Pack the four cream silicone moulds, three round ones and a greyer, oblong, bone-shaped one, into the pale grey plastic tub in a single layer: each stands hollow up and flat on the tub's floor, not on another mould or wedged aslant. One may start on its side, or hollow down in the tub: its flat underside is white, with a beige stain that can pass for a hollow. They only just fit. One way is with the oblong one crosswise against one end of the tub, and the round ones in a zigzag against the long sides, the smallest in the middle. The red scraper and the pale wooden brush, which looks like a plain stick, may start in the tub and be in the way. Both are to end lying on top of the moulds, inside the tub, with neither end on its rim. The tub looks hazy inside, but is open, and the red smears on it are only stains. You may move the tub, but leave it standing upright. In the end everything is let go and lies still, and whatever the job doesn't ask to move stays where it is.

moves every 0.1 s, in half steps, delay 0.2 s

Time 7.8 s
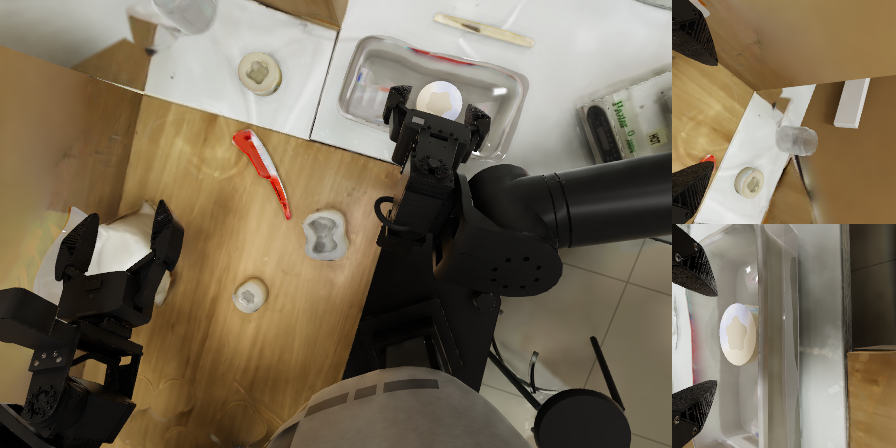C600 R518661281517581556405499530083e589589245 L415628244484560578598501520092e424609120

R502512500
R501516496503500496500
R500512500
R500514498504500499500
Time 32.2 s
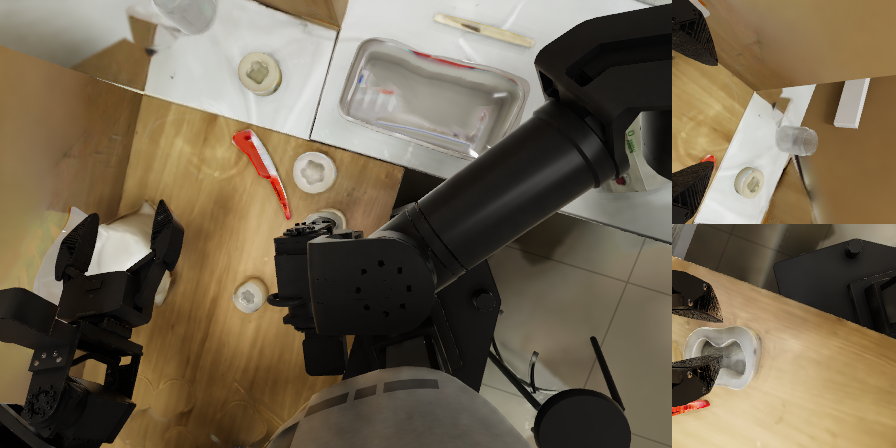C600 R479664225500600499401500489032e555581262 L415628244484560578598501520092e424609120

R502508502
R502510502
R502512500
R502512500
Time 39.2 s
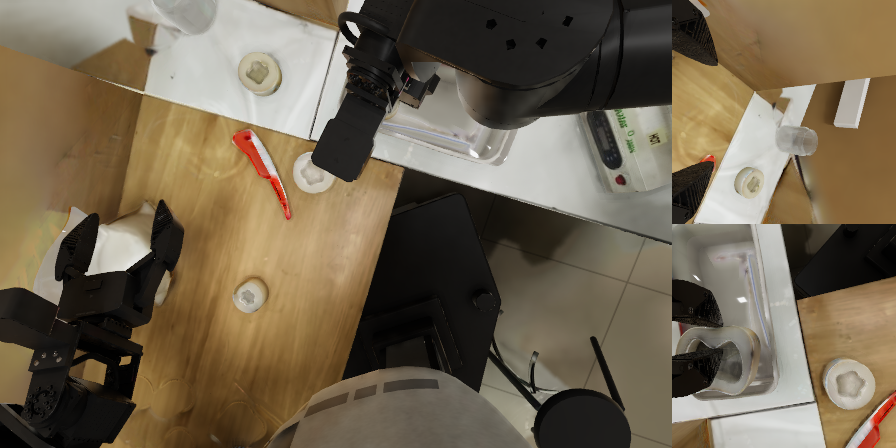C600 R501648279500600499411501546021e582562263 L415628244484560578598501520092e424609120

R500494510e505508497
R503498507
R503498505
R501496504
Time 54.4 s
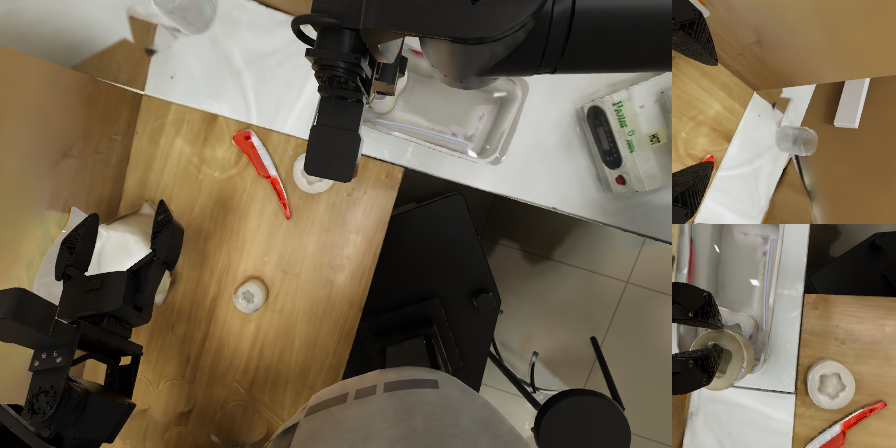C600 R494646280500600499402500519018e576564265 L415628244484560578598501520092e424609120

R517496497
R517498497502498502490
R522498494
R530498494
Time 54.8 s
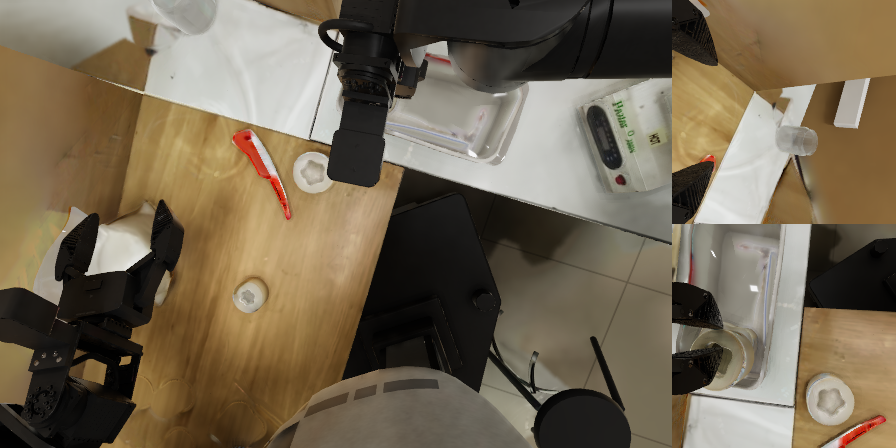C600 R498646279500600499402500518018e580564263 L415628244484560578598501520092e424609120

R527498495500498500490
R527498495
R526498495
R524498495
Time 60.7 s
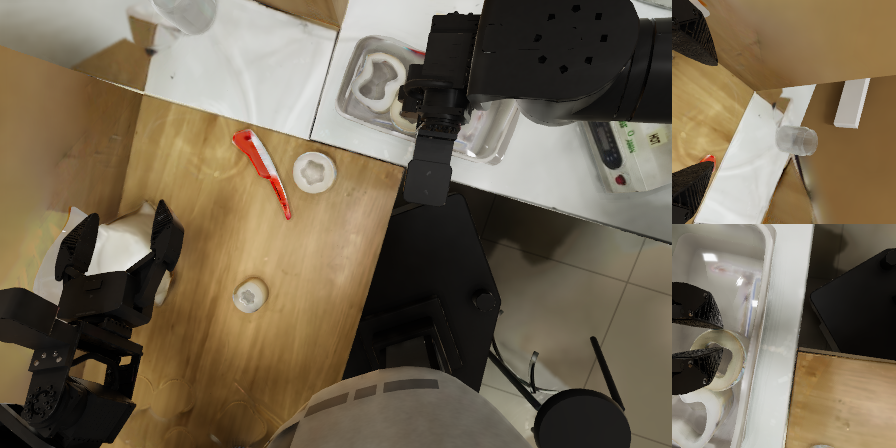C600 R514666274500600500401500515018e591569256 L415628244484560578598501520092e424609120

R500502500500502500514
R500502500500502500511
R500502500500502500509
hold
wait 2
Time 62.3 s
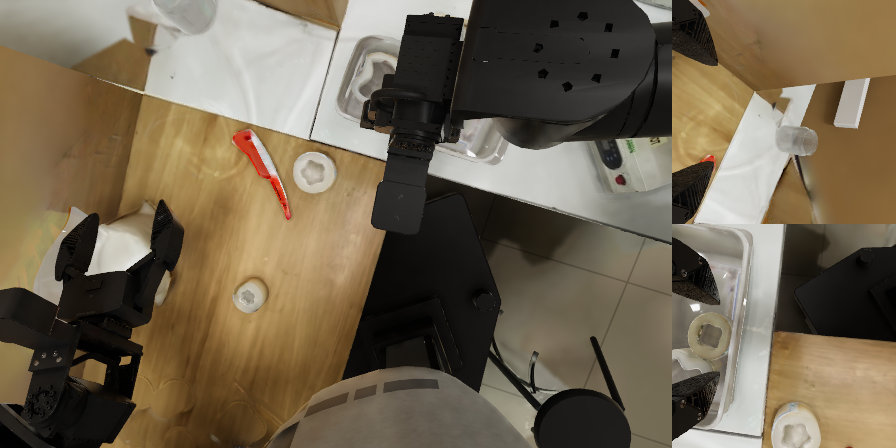C600 R505652266499600496401499517068e589567258 L415628244484560578598501520092e424609120

R480498476496500499500
R480500476494498499500
R480500476
R488500487e494512499
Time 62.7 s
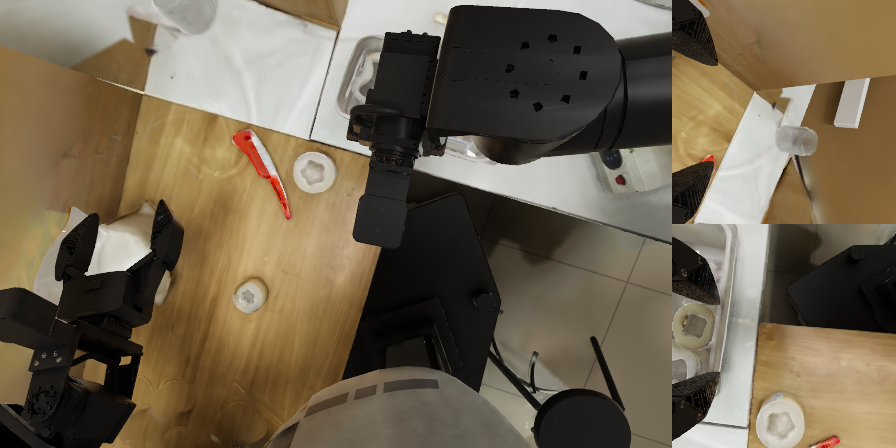C600 R501652261499600493402500517068e586569259 L415628244484560578598501520092e424609120

R489500485498500502500e495514497
R484502480
R480502476496500501500
R479500475
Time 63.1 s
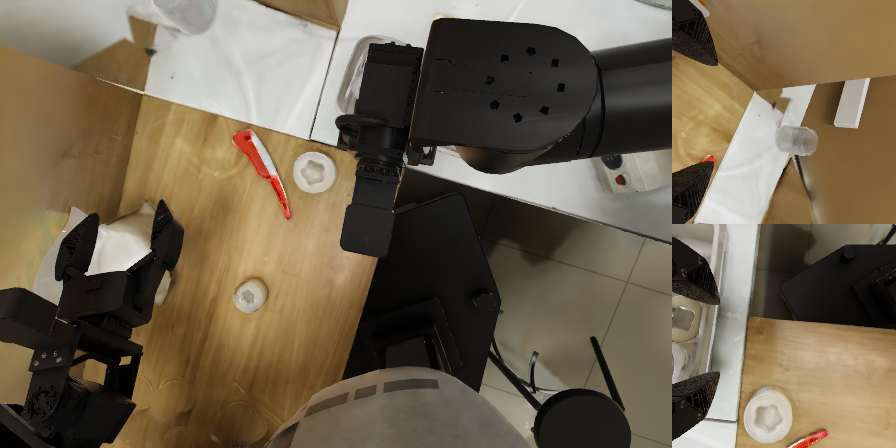C600 R498652258498600491402500518068e583571259 L415628244484560578598501520092e424609120

R480502478496502499500
R480502476496500501500
R482502476496500501500
R480502476496500501500
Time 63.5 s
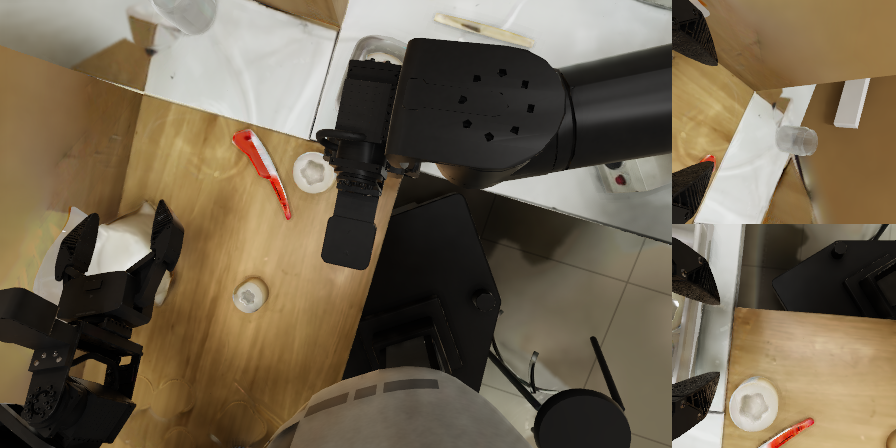C600 R493652254497599489402500518068e580573260 L415628244484560578598501520092e424609120

R481502474496500501500
R480502476494500499500
R480502476
R480504478496500501500
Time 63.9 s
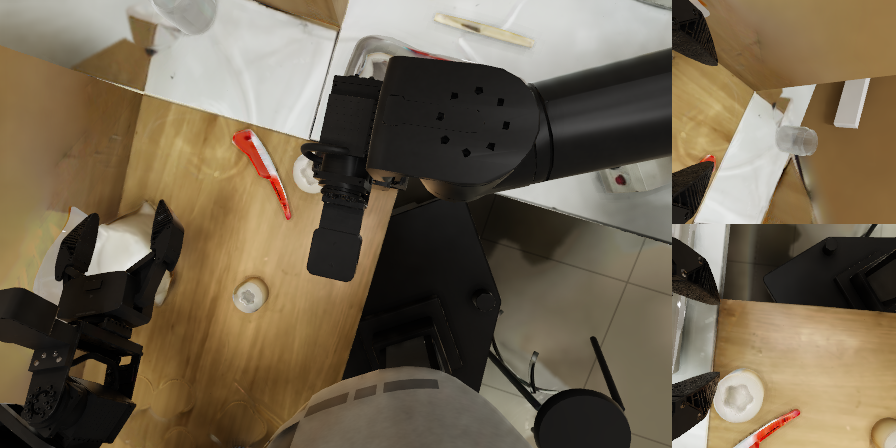C600 R489653249497599486402499519068e576575260 L415628244484560578598501520092e424609120

R482504476
R482504478496502499500
R482504478
R482504476496500499500
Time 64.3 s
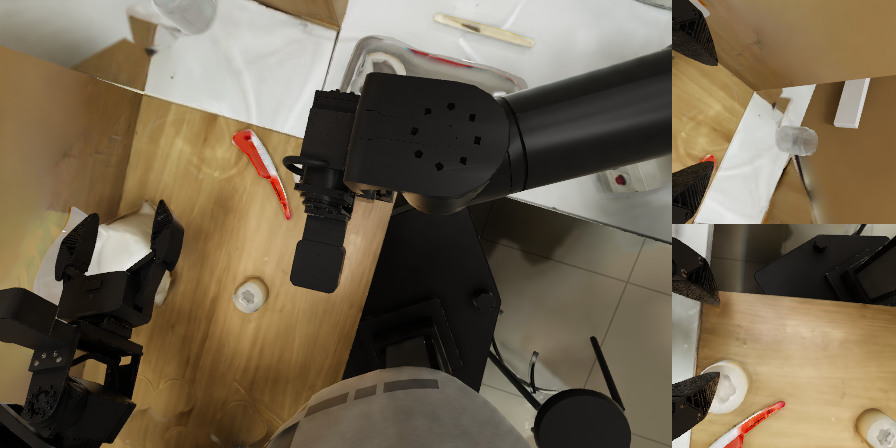C600 R485653245496599484402499519068e572578261 L415628244484560578598501520092e424609120

R482504476496500501500
R482504478e481500504
R482504478496500499500e479500504
R482502480496500499500
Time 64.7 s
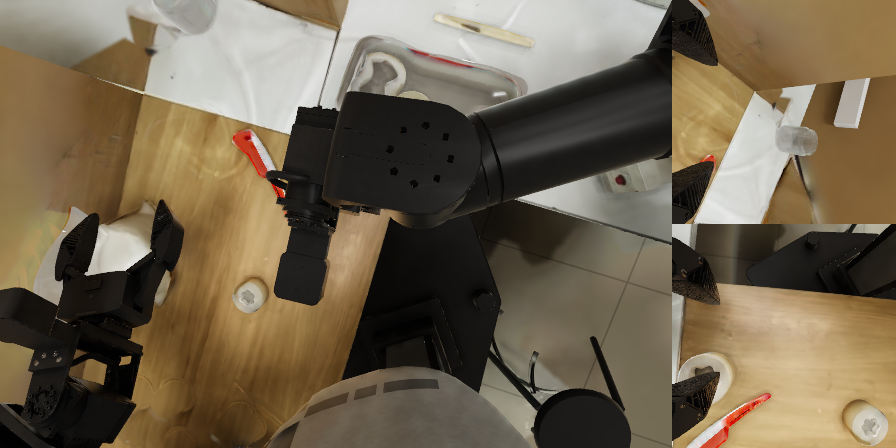C600 R481654240496598482402499520068e568580261 L415628244484560578598501520092e424609120

R482502480496502501500
R482504476
R480504478496500499500
R480504478496500499500
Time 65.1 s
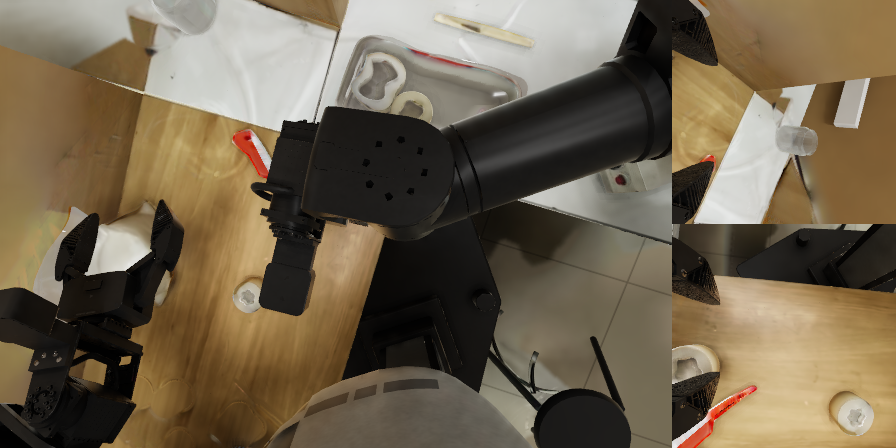C600 R476655236495598479402499521068e563581261 L415628244484560578598501520092e424609120

R491502486
R491502486496500499500
R486504481
R482504478496500501500
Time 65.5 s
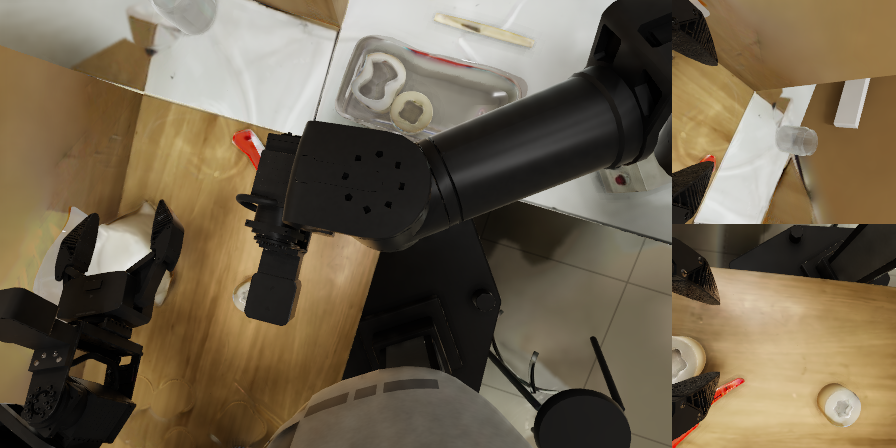C600 R473655233495597477402500520068e560583260 L415628244484560578598501520092e424609120

R482504478
R482504478496502501500
R480502478
R482504478496500499500
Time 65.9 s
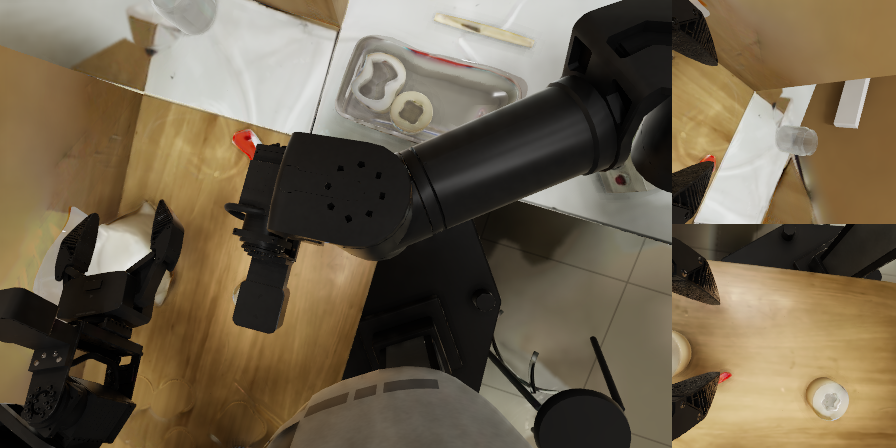C600 R470656229494597475402499521068e556584260 L415628244484560578598501520092e424609120

R480504478496500499500
R491502486
R491502486496500499500
R486504481
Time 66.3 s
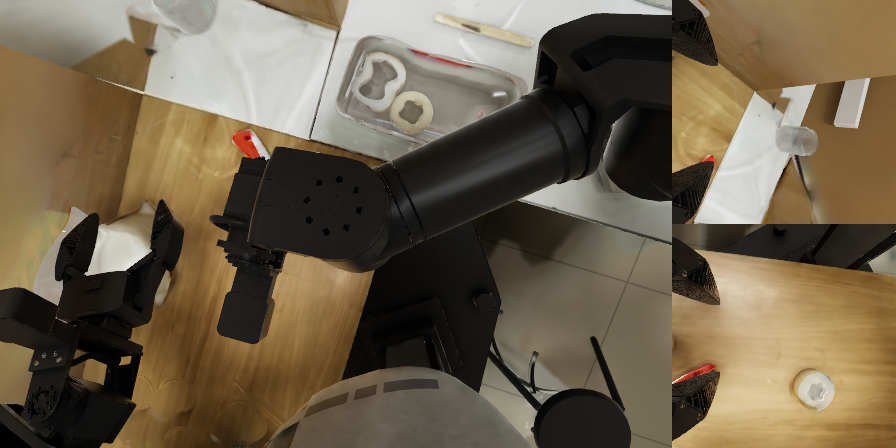C600 R466656225494596473402499521068e552586259 L415628244484560578598501520092e424609120

R480504478496500501500
R480504478
R482504478496502501500
R480502478
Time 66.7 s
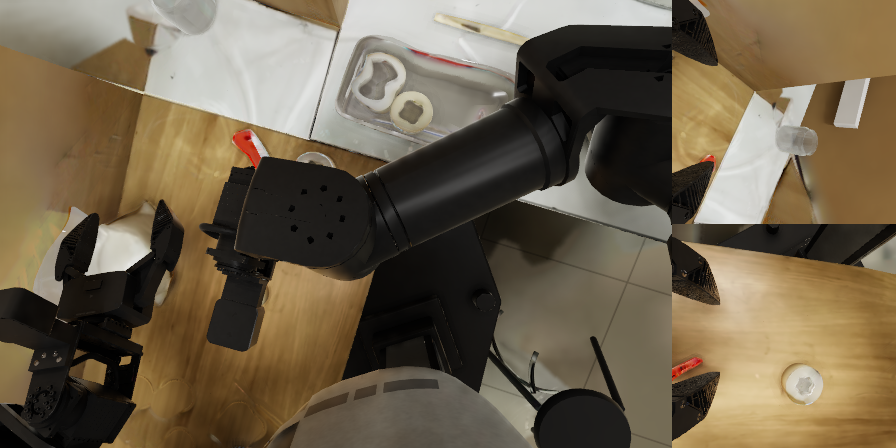C600 R462657221493595471402500522068e549588257 L415628244484560578598501520092e424609120

R482504478496500499500
R480502478496500501500
R491502486
R491502486
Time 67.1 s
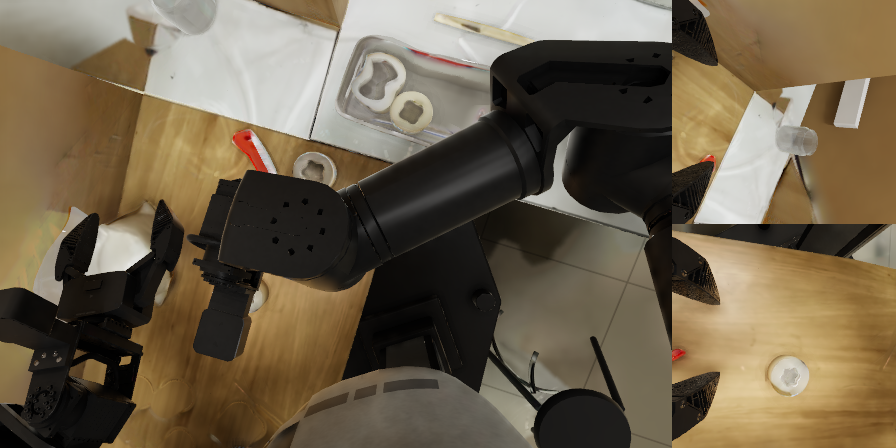C600 R458657217492595469402499522068e545589256 L415628244484560578598501520092e424609120

R483502482496500499500
R480504478
R480504478496502501500
R480504478
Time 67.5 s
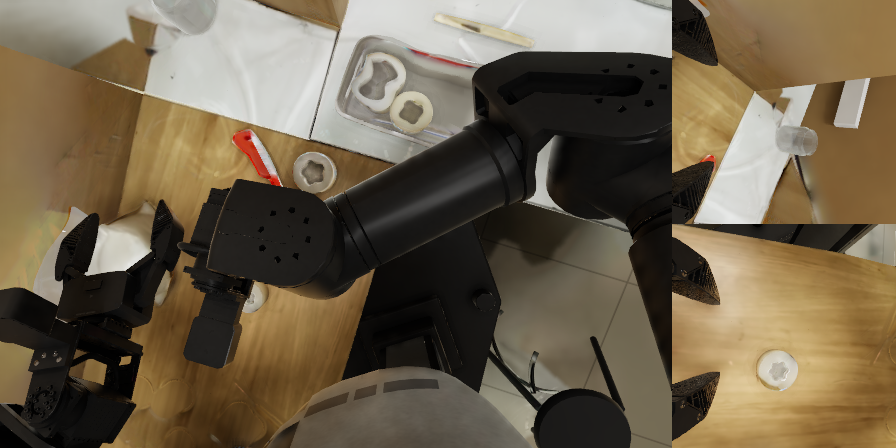C600 R455658213492594467403500522068e542591254 L415628244484560578598501520092e424609120

R482504478496500499500
R480502478496500499500
R482504478496500501500
R491502486
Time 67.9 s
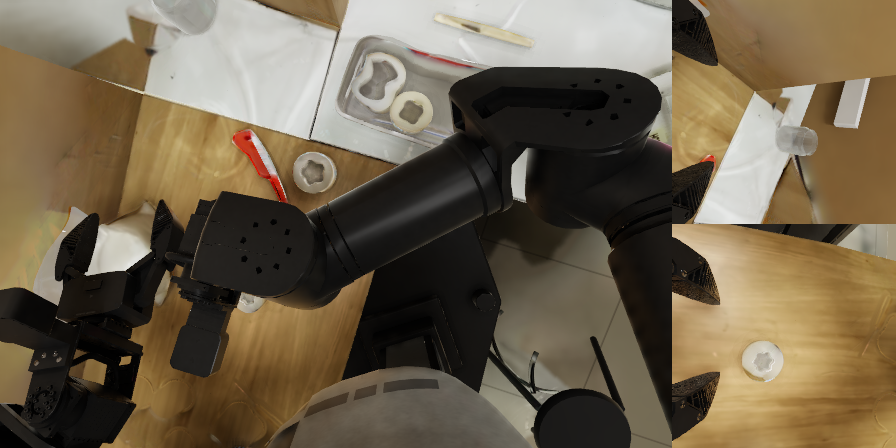C600 R451658209491593465403500523068e538592252 L415628244484560578598501520092e424609120

R492502488
R487502485496500499500
R485502483
R488502487
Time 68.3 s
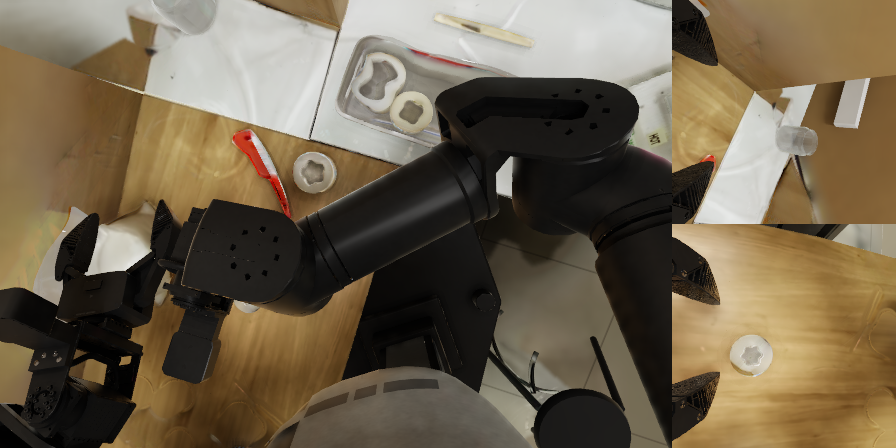C600 R448659206491593463403499523068e535593251 L415628244484560578598501520092e424609120

R490500488498502502500
R492502490
R492502488
R490502490
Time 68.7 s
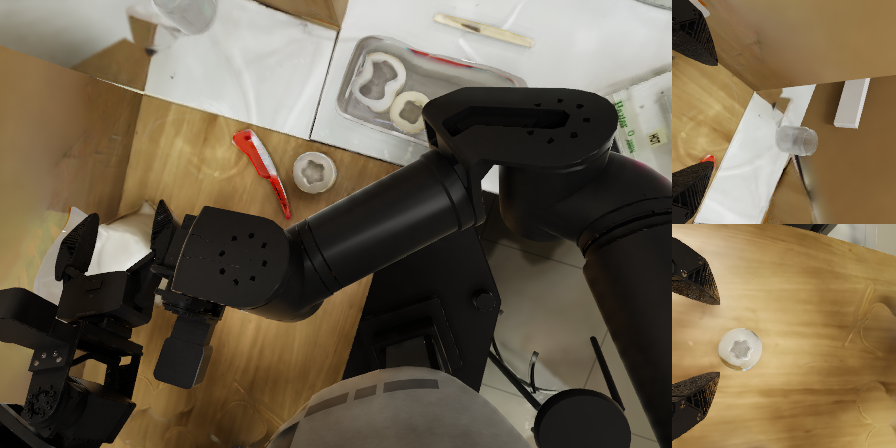C600 R445659203490592462403499524068e533594249 L415628244484560578598501520092e424609120

R493502493498500500500
R495502493
R495502493
R494500491
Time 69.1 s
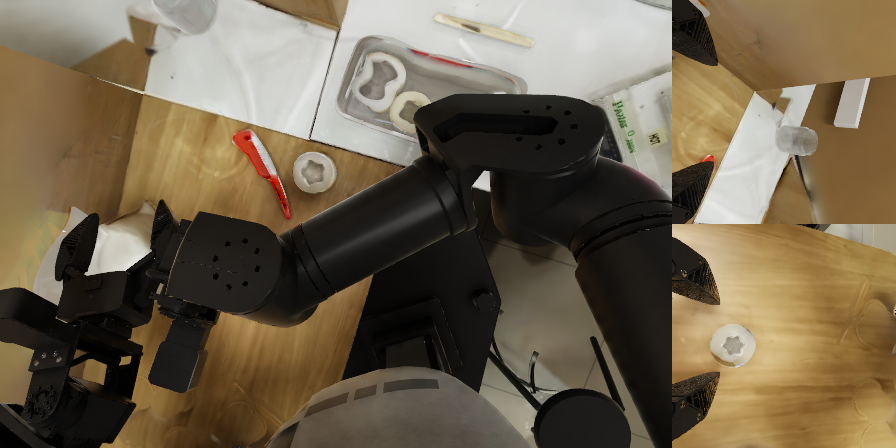C600 R444659202490592461403500524068e531595248 L415628244484560578598501520092e424609120

R493502493498500500500
R495502493
R495502493
R494500491
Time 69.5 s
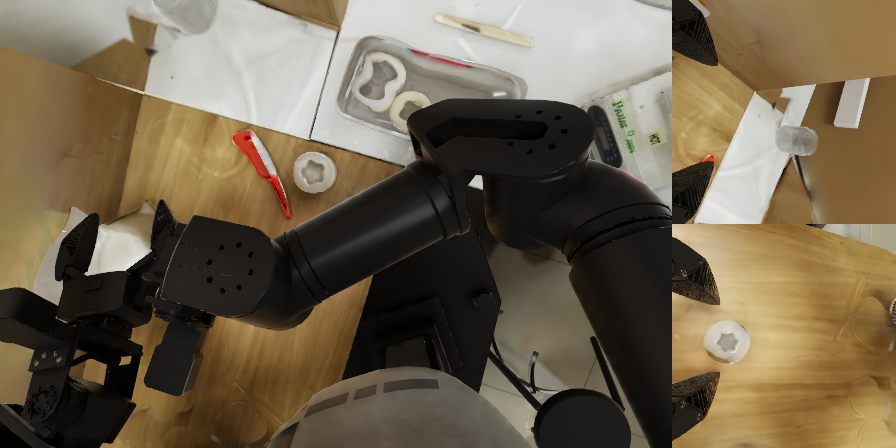C600 R442660200490591461403500524068e530595247 L415628244484560578598501520092e424609120

R496500491498500500500
R495502493
R495502493
R497500495498500502500
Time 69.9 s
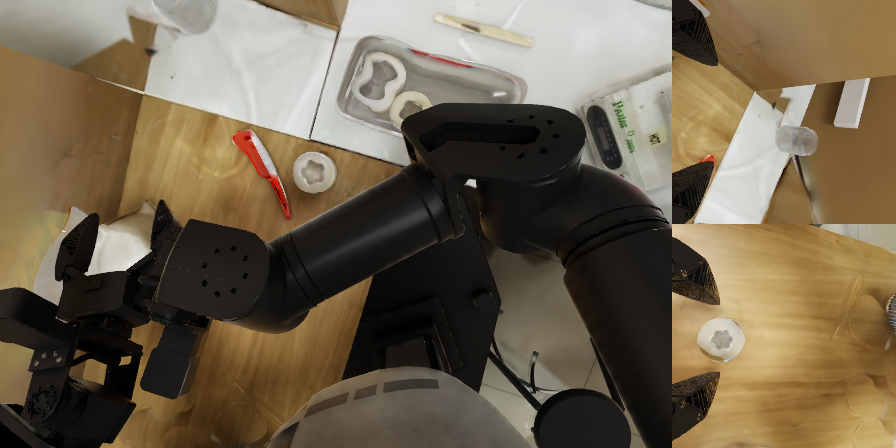C600 R441660199490591460403500524068e529595246 L415628244484560578598501520092e424609120

hold
hold
hold
hold
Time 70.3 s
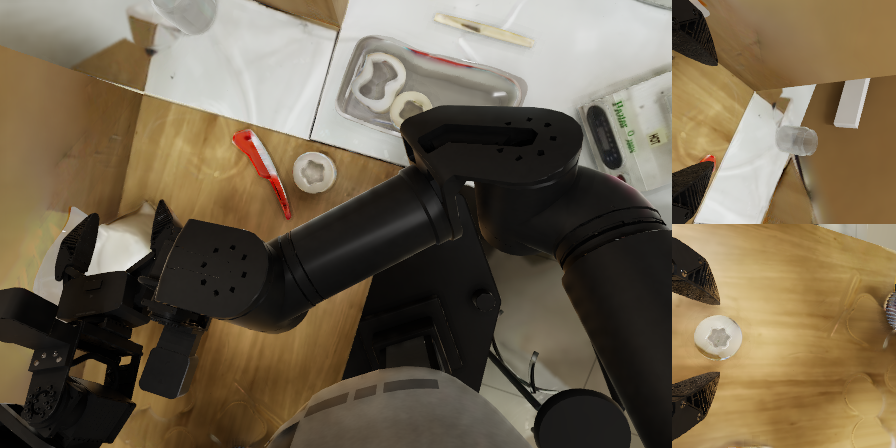C600 R440660198489591459403499525068e529595246 L415628244484560578598501520092e424609120

R500508498
R499516496
R501520496
R501516496
R500510498
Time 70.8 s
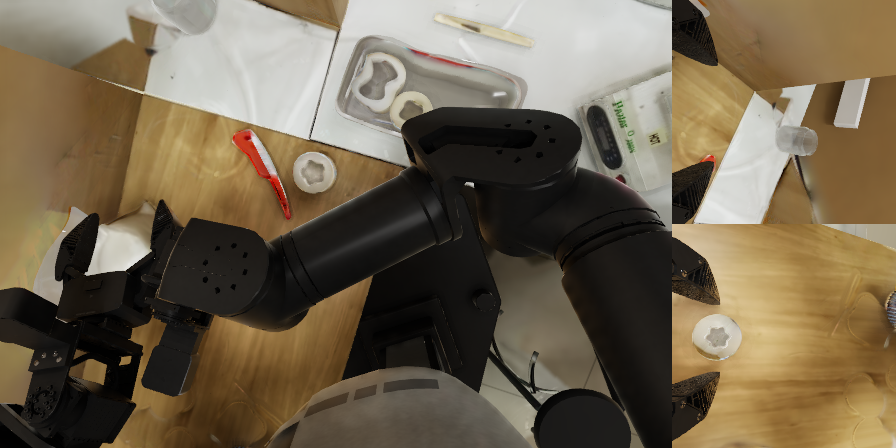C600 R440662198489591459403499525068e529596245 L415628244484560578598501520092e424609120

R500510498
R500512500
R500512500
R500512500
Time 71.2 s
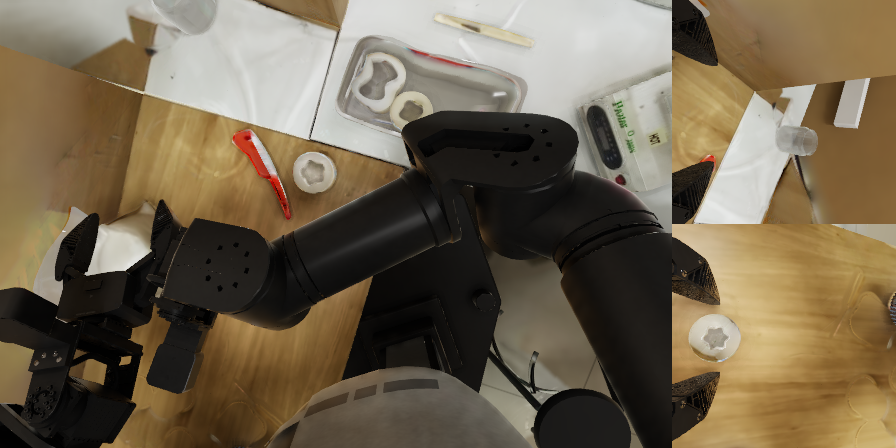C600 R440664197489590459403499525068e529597245 L415628244484560578598501520092e424609120

R500510498
R500510498
R500508500
R500508500
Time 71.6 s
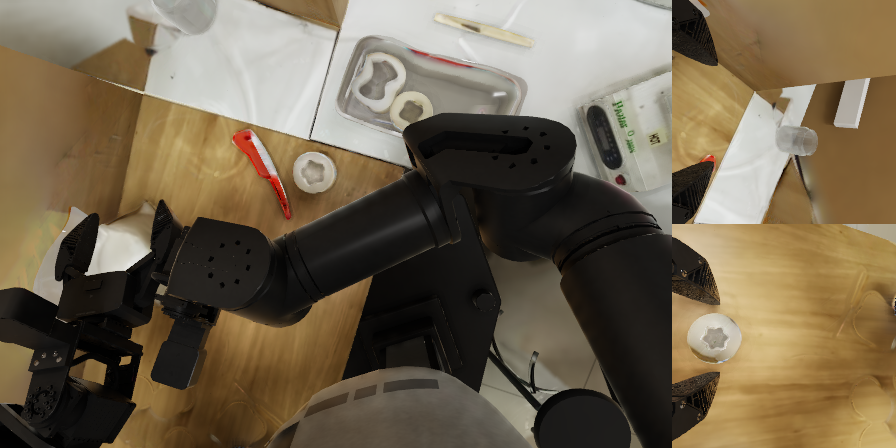C600 R440666197489590459403500525068e529597244 L415628244484560578598501520092e424609120

R500510500
R500510500
R500510500
R500510500
